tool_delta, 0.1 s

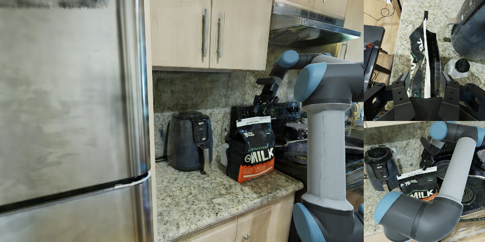R 430 152 945, -43 87 -25, -49 0 87, 50. Camera 516, 0 22 98, 100 0 0

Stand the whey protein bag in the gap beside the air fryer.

R506504530502500496501
